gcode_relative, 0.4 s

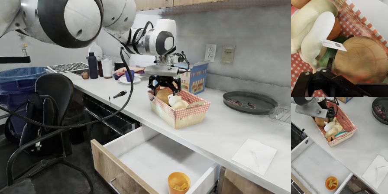R 770 156 280, 7 5 -100, -41 91 2, 88. Camera 170 -347 589, 64 68 -36, 72 -69 -1

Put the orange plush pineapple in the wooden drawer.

G91 G1 X-0.5 Y0.0 Z0.0 A-0.3 B-0.1 C-0.3 S44.0
